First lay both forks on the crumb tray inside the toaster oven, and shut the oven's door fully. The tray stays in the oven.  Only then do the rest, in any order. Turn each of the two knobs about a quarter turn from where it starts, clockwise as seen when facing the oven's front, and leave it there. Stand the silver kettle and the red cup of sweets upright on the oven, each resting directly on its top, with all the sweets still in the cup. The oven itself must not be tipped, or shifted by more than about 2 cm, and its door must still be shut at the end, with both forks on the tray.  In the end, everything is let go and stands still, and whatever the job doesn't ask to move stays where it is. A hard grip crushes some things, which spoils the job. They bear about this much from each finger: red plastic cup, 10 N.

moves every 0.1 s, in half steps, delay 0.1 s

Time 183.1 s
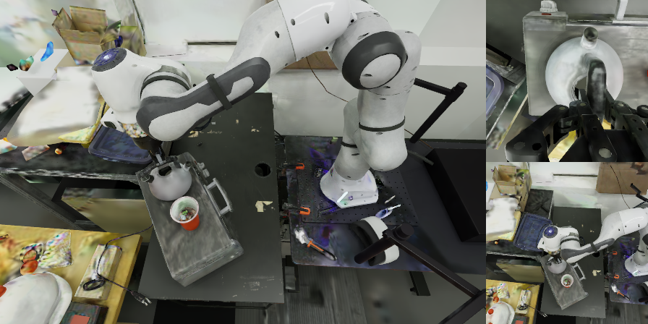C556 R438656353501600500549499413021e554567368

R490502505501500502540
R492504506501500502534
R494504505502500501525
R498504501502500501516
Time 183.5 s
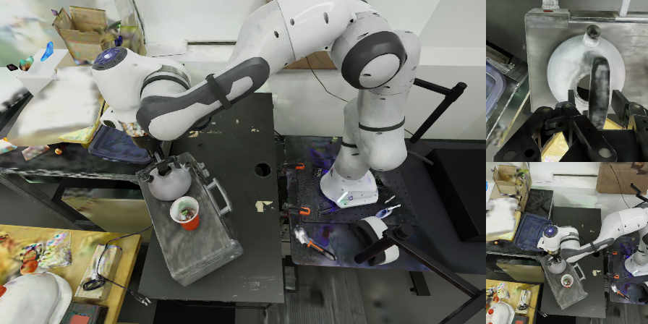C556 R437656354500600500548500412056e554568368

R498502501502500501507
hold
hold
hold
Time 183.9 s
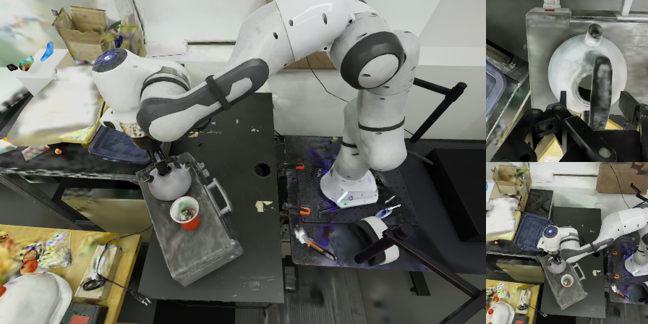C556 R437656354500600500549500413064e554568369

hold
R502466501
R502434501498504499500
R520432523484520499462
R544444547468536496462
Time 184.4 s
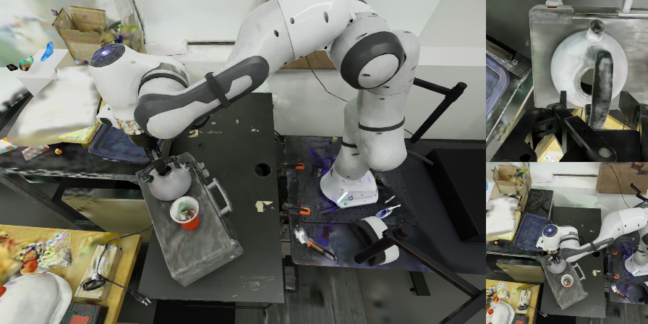C556 R435651354498600499548501412061e555567370

R567474569452550494465
R582500581444560493475
R590516582442562493484
R590524576440564496494
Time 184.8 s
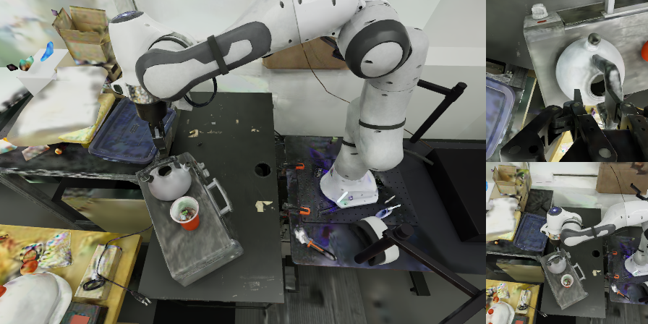C556 R441649367497597475521476405026e561564375

R586526568439562500500
R583526563441562503500
R581530558441564503500
R578534553441564503500
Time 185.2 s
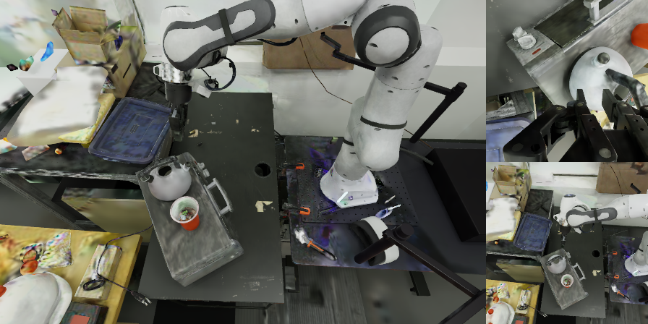C556 R450654380485585450490448415026e568562379

R574542546441564503500
R569550540441564503500
R564558530443564503500
R558564524443564501500
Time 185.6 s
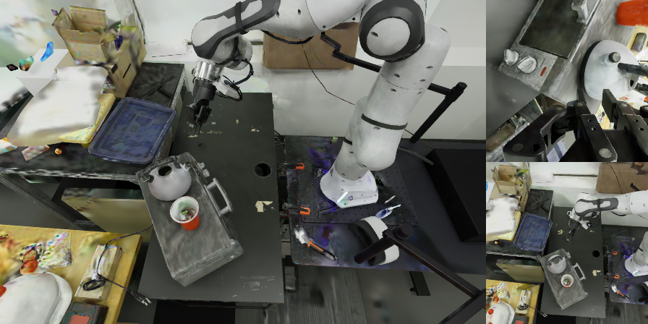C556 R458662389466567434466426442026e573561382

R554574514443564501500
R548582508443566501500
R543596503443566501500
R540608500441564501500
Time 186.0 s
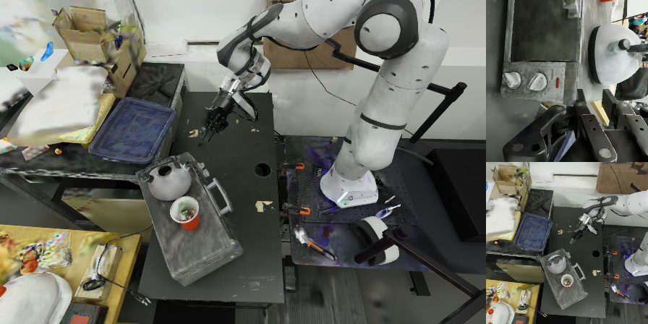C556 R464675391443547433453414480026e571562385

R537612497441564501500
R534612498439564502500
R529602501445560502500
R525594506451554504500
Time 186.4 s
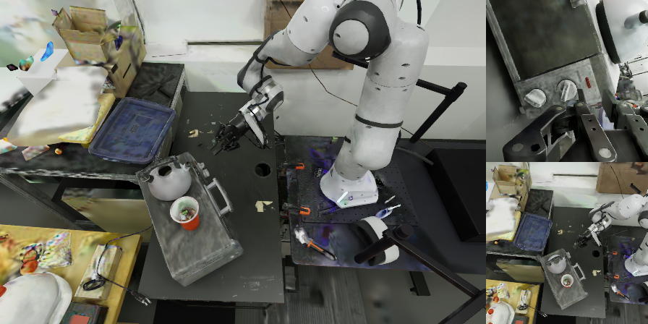C556 R470692390423530444452415522026e561567390

R517558507467536505500
R506528506482522505500
R500500508491512503500
R494484506496508505500
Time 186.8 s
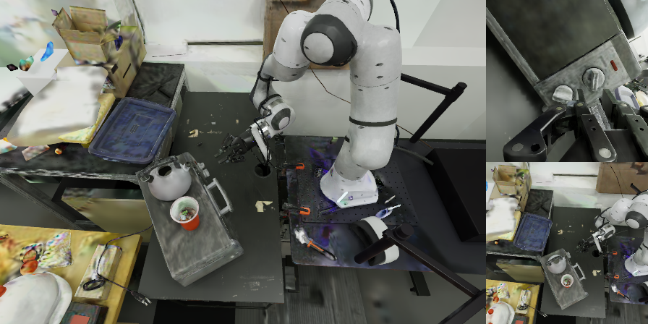C556 R472702390416524451455419539026e552572394

R494478506496506505500
R494480505496506505500
R499482504497506503500
R501486502
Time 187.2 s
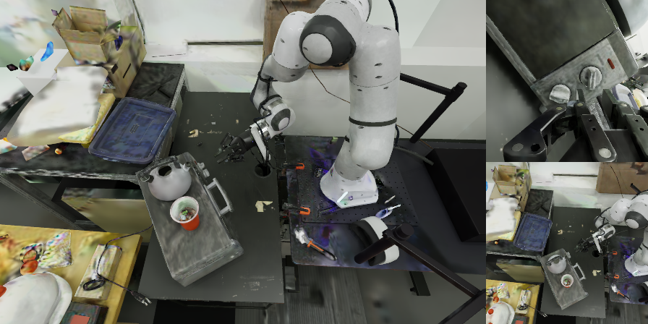C556 R471701391415522452457419540026e551573394

R504490499
R505492497
R505496497
R503498497
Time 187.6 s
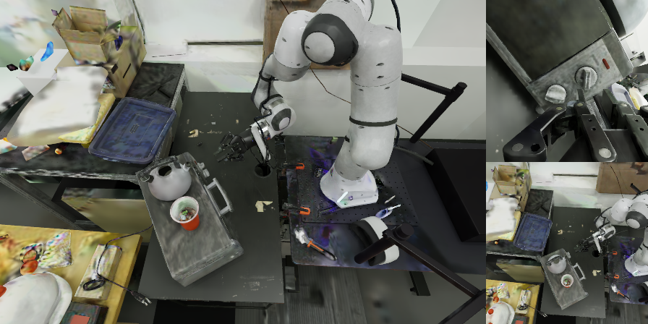C556 R471700391414521453458419541026e552572394

R502500499
hold
hold
hold
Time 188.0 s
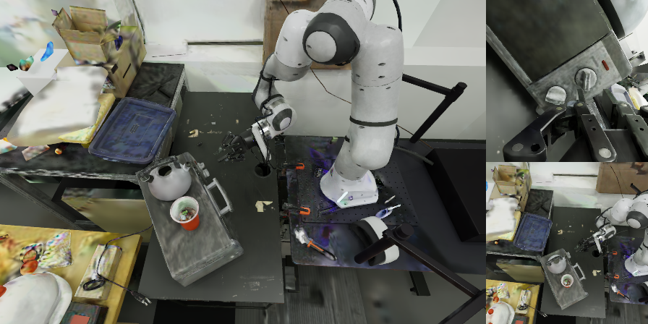C556 R472699391414521454458419541026e553572394

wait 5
R480506492500500500525
R461508484498500499525
R445512475498498499523
R437518468499498498514
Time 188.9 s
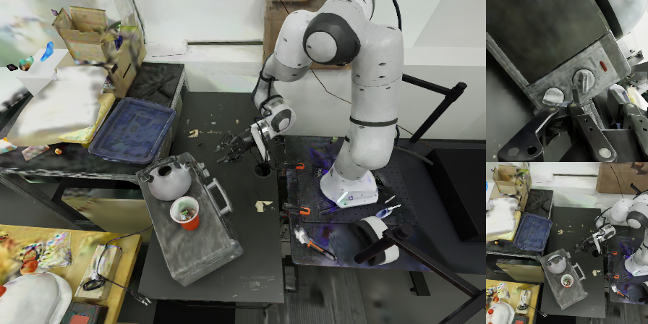C556 R468698389413519454460419543047e552572393

R440526471499496496505
R447534473502496494500
R454536480502498492500
R457538483504498493500
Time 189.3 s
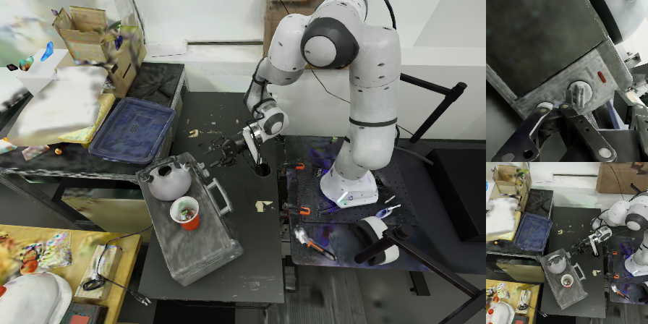C556 R461698385413518454460419544052e549573392

R469534486504498493500
R478530491504498495500
R487528496504498495500
R490526499504498495500
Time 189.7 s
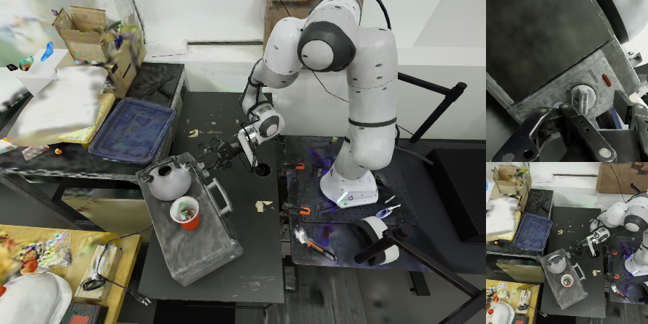C556 R458699384413518453460419544052e547574391

R492524500504498495500
R492524500504498495500
R492522498
R495516496
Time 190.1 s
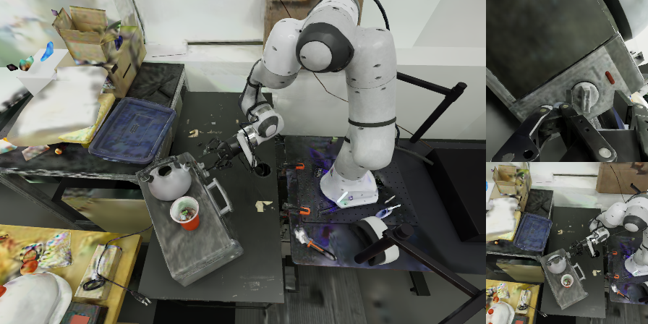C556 R458701384414520453458420543052e546575391

R497510497
hold
hold
R501496502
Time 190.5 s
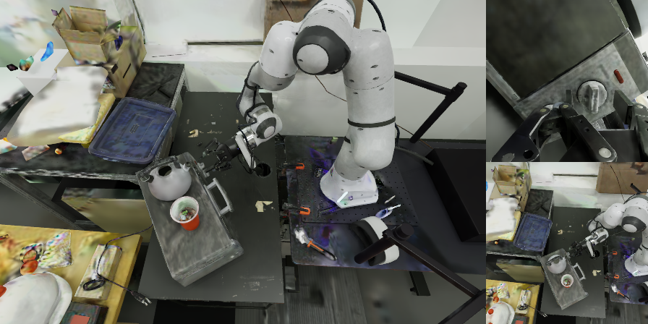C556 R457703383414521453457420542052e545576391

R503496503
R503496503
R503496503
R501496502
R502496501
R502496501
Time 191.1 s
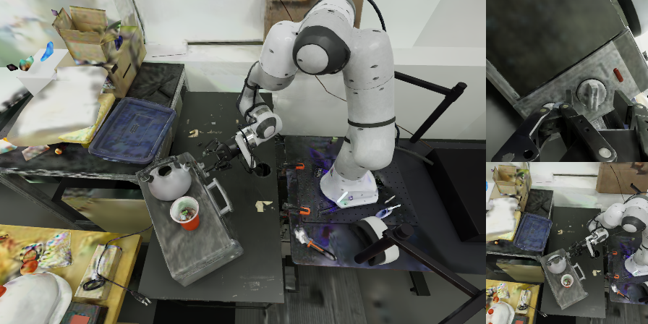C556 R457703384414521453457420542052e545576391

R502496499
R502496499500500500460
R502496499500500500460
R502496499500500500460
R502496499500500500460
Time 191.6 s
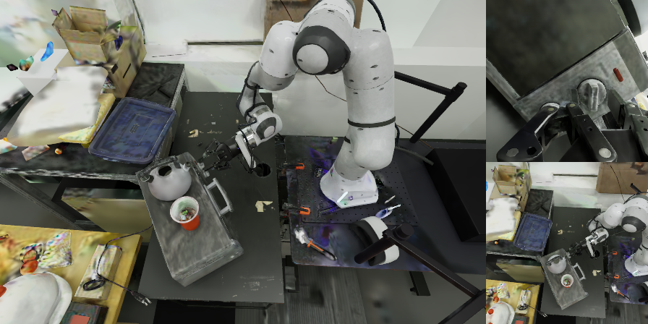C556 R457703384414521453457420542030e545576391

R502496499480504490469
R502496499462510480479
R502498499437516466488
R502494501419520456491
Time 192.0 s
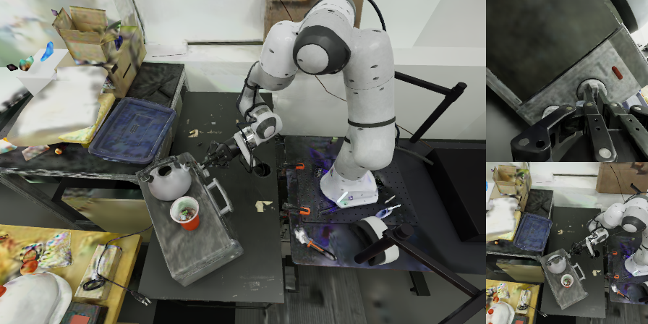C556 R457703384414521453453431555009e545576391

R502494501408522451491
R500494500403524447491
R500494500399524446491
R500494500397524446491
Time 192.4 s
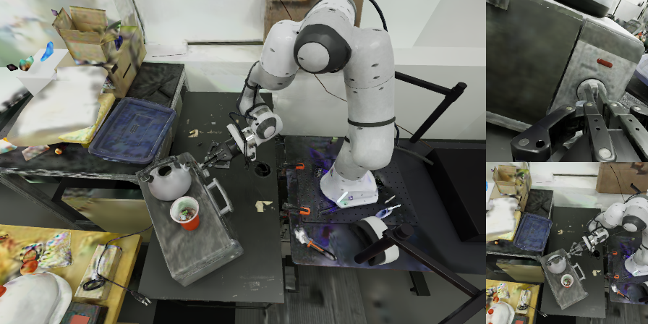C556 R457703384414521453449480584009e546576392

R499494502399524446491
R499494502399524446491
R499494502415520455491
R499494502430516464491
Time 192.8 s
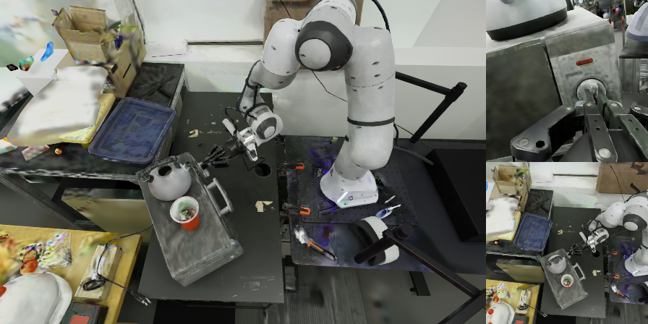C556 R457703383414521454463537585009e547576394

R499494504455510478491
R499494504474504488491
R499494504489502495491
R499494504494500498491
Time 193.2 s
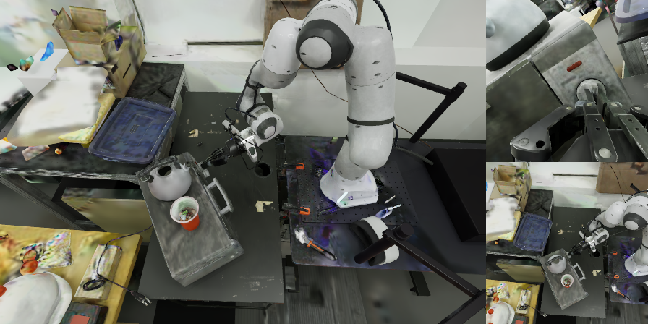C556 R457703383414521454471555578009e547576394

R499494504
R499494504
R499494504
R499494504
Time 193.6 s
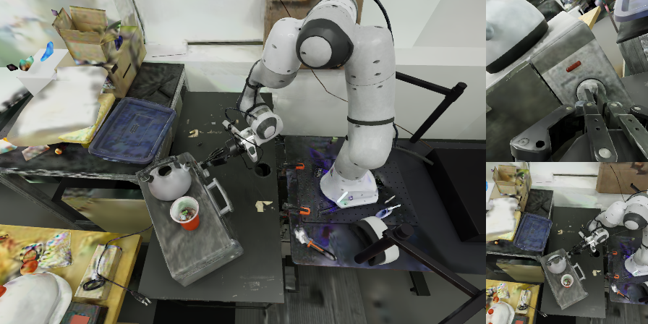C556 R457703383414521454472556578009e547576395

R499494504
R499494504
R499494504
R499494504
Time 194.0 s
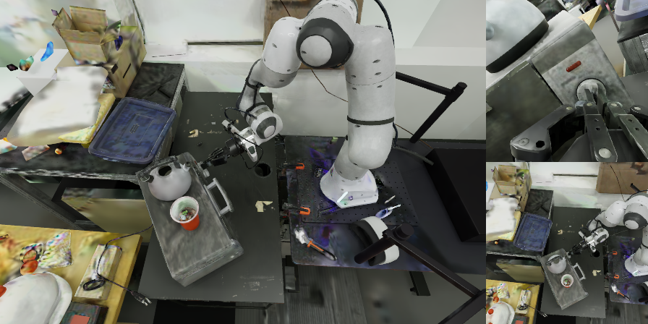C556 R457703383414521453471556578009e548575395

R499494504
R499494504499500502540
R499494504499500502540
R519490514499500502540
R541492515500500500532
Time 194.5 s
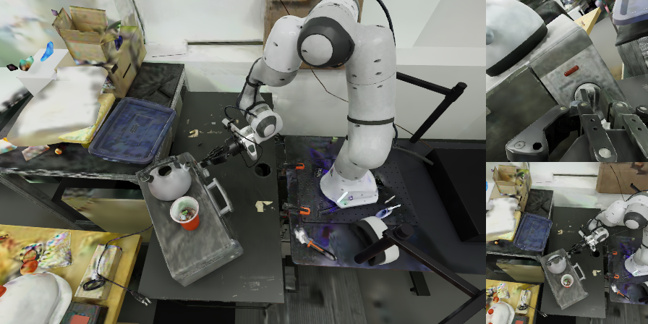C556 R457701386414520454471556578028e549575396

R555514513492500500523
R560534508485500502515
R548562500478500504506
R535590494472502504500
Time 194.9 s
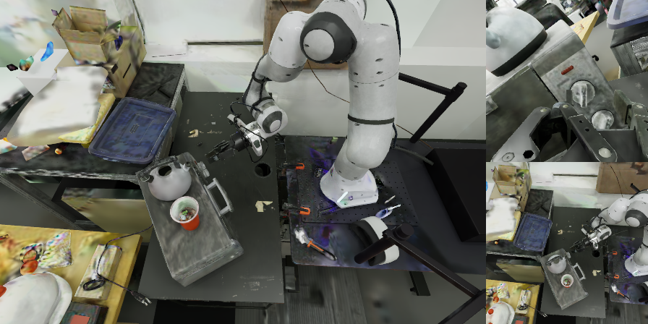C556 R464701390413517454471559576052e550576399

R522608490472500504500
R514616490472500504500
R504596489480498504500
R499572489489498503500
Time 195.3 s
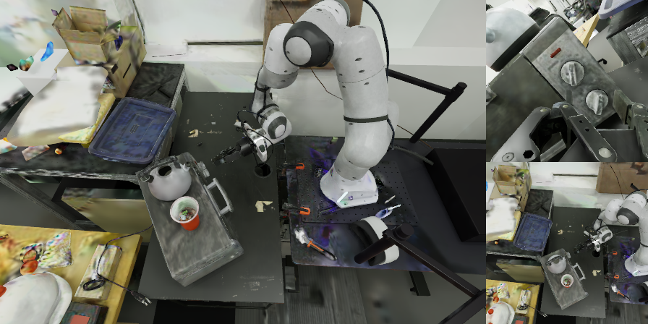C556 R468711391412509453472569567052e544584407

R496548486
R496532484
R486524477
R478524470
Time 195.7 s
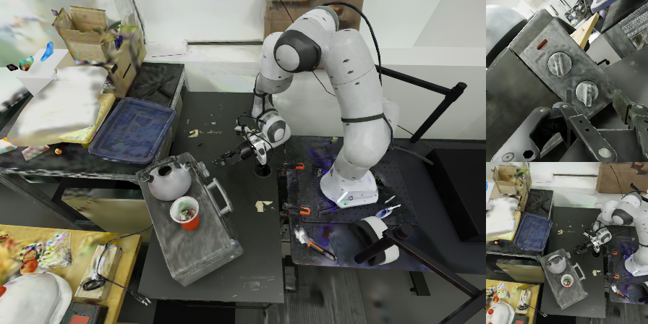C556 R467714391412508453471570565052e540590410

R471526466
R465528464
R462530466
R460532467
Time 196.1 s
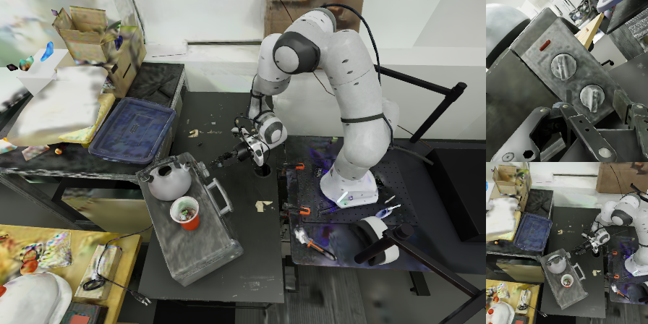C556 R463713388413506452469570564052e539591409

R472534475
R482536482504502495500
R491536487504502495500
R495536490504502493500
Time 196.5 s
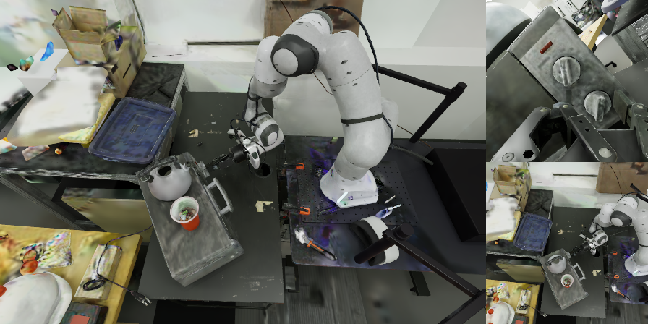C556 R460713386413504451468570564052e538592408

R495534490504502495500
R495534490504502495500
R495530488
R497522491
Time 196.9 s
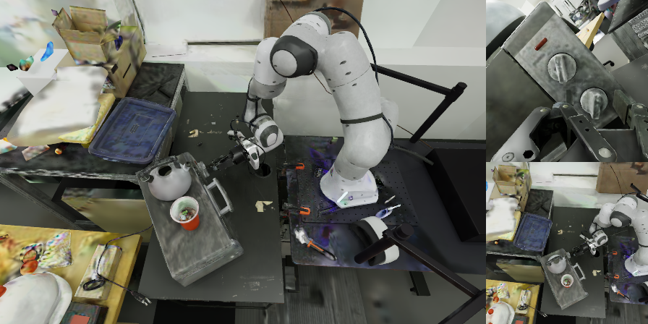C556 R459716386412507452470570565052e537593408

R498512493
hold
hold
R501496504
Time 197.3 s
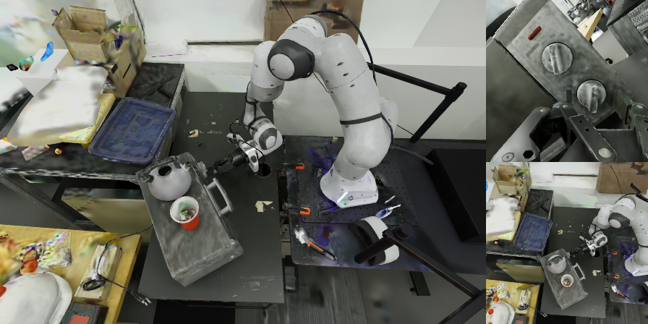C556 R459718384413507452470570565052e535594408

R503496503
R503496503
R503496503
R503496503
R503496503
R503496503
R504496501
R502496501
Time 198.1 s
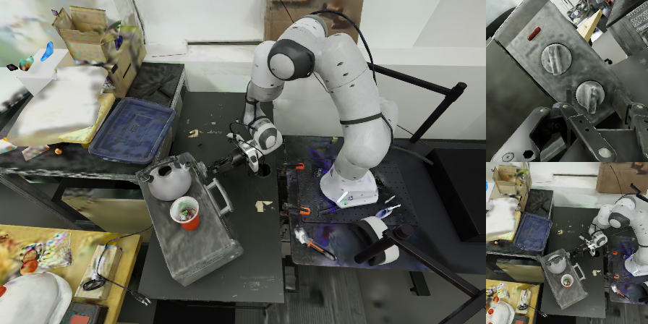C556 R459718385412507452470569566052e535594408

R502496499
R502496499
R502496499
R502496499500500500460
R502496499500500500460
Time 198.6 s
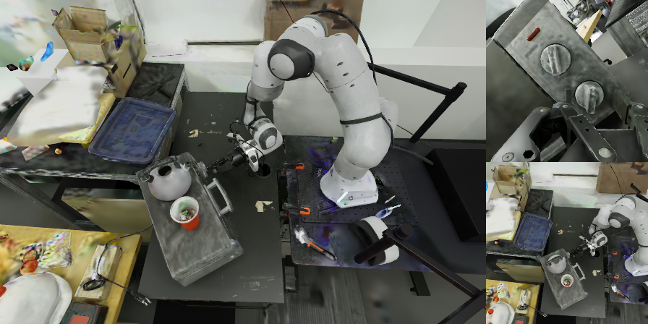C556 R459718385412507452470569566049e535594408

R502496499500500500460
R501496498500500500460
R501498498482502490469
R501500498464502481479
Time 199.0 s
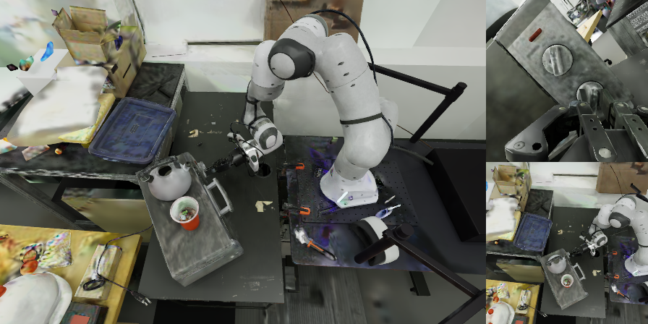C556 R459717385412507452471570565012e536594408

R500500500441504467488
R498498499423506458491
R498498499413514457491
R500498500411520456491
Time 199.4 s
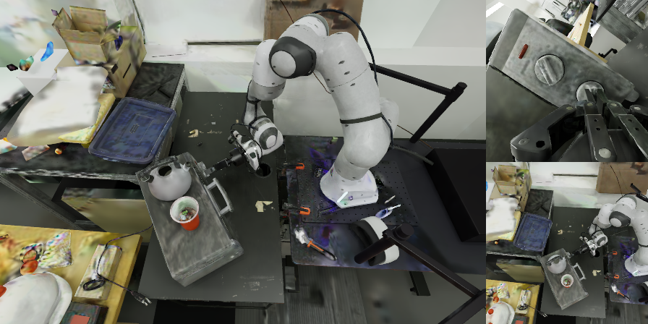C556 R459718385412508453487591540009e537594410

R500498500411530456491
R499498502413538457491
R499498502416544453491
R502498501417544450491
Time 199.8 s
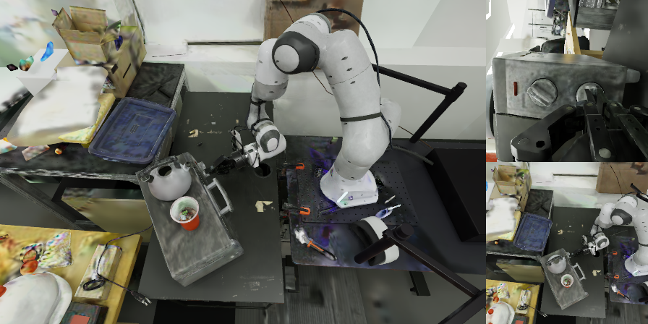C556 R459718385407509465511599498009e540592411

R502498501421544444491
R502498501422542441491
R502498501433536446491
R502496501443530453491
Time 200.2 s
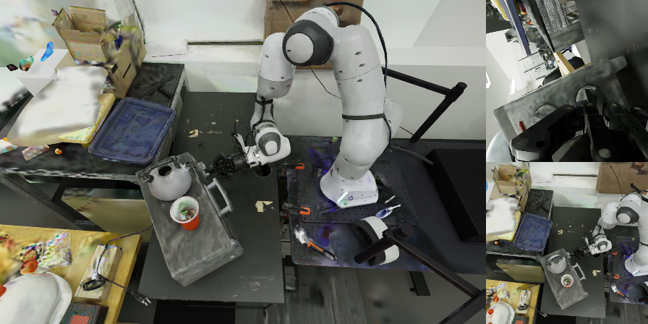C556 R459719386406526479532585457009e544585408

R502496499463520470491
R501494498477512485491
R501494498487508494491
R500494500490506497491
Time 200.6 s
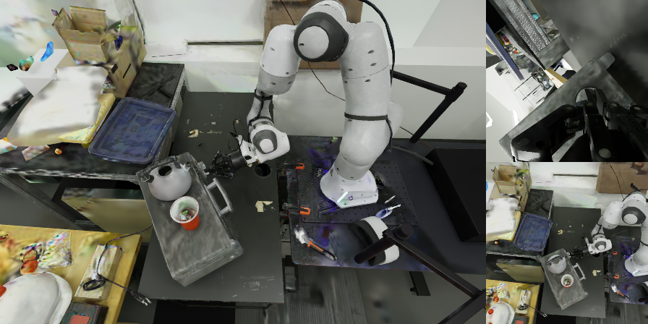C556 R460719386408535482539574445009e547580404

R500492500492504498491
R500492500494504498491
R500492500
R498492499
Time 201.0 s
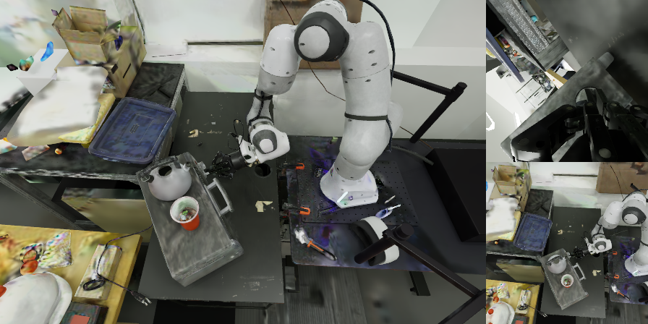C556 R460719386408536483539572442009e547580404

R498492499
R498492499
R498492499
R498492499
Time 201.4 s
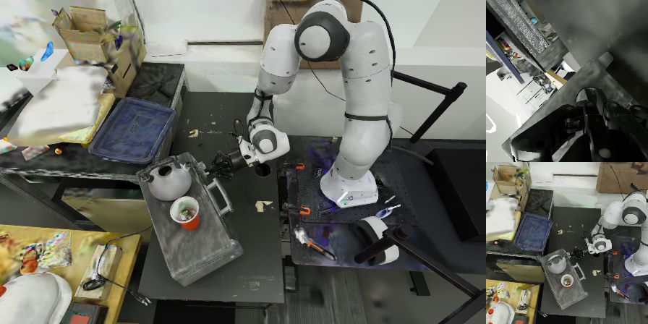C556 R460719386408536483539571441009e547580404

R498492499
R498492499501498502540
R498494499501498502540
R520484504501498502540
R541482508499500502533
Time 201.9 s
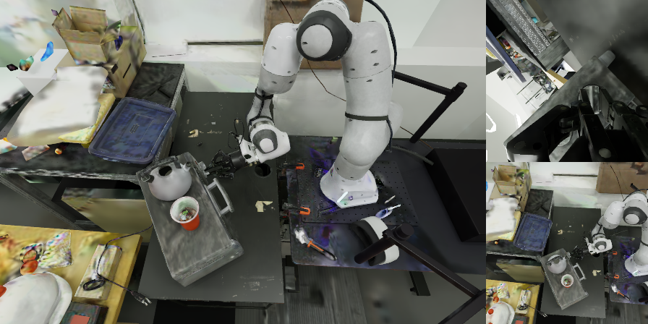C556 R460717386408535483538572442028e549578403

R565470512498500501540
R578456513498500501540
R575446515498498501540
R565438512499498502534
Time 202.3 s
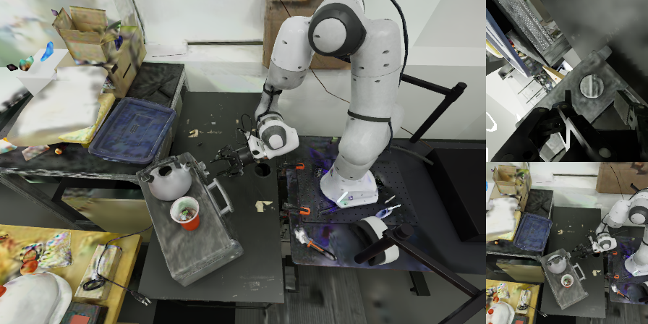C556 R471711388408536484538572442063e556572399

R542454507499498502526
R521472500499498502517
R504490495498498501508
R495502494
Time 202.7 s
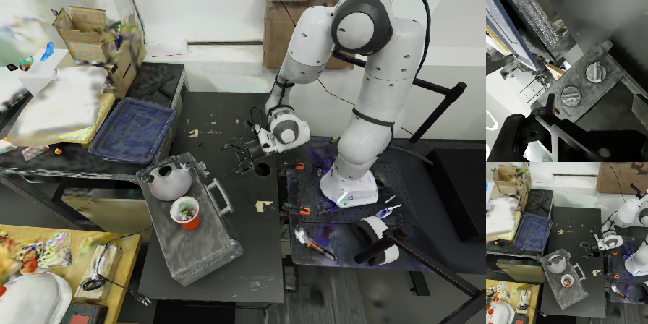C556 R477704389408535484538572442089e564566393

R491510495
R489512496
R488512498
R488512498
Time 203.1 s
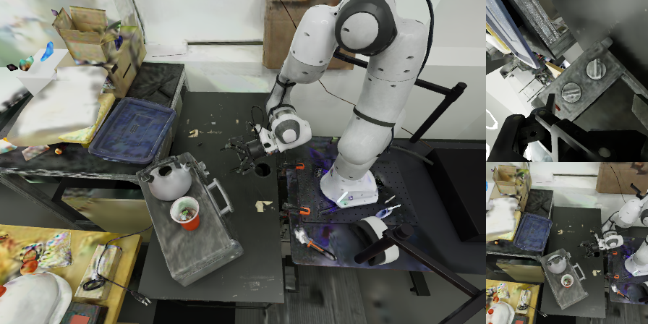C556 R477704389408535483538572442089e564565392

R489512501
R491510501
R495508503
R499504504
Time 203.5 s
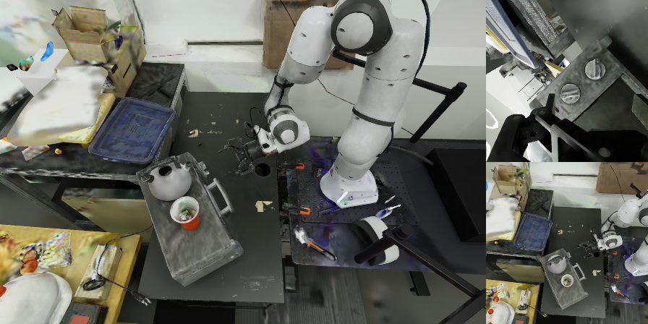C556 R476706388408535482538571441089e563566394

R501500504
R501498504
R501496502
R502496501
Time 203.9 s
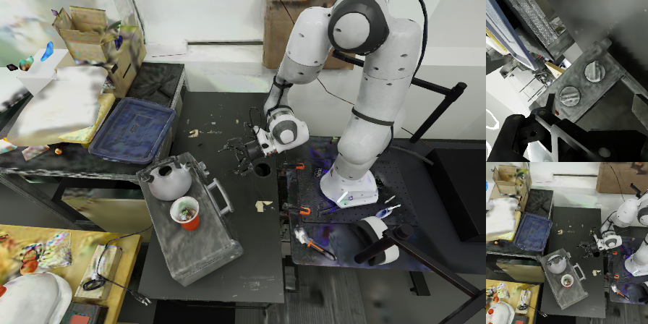C556 R476706389408535483538571441089e562567395

R502496499
R502496499
R502496499
R502496499
R502496499
R502496499
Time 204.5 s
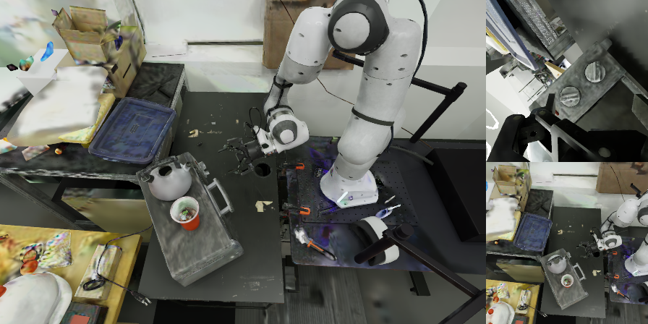C556 R476706389408535483538571441089e562567395

R502496499
hold
hold
hold
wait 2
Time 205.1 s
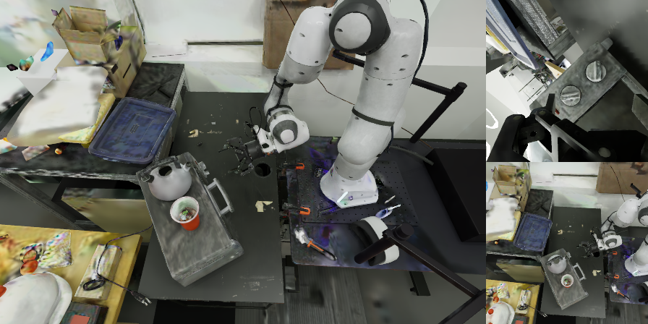C556 R476706389408535483538572442089e563567394

hold
hold
hold
hold
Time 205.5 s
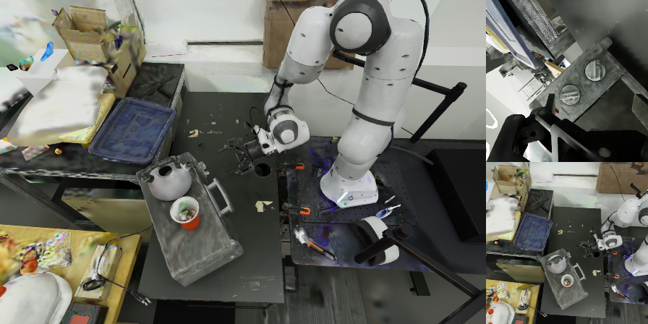C556 R476705389408535483538572442089e563567394

done
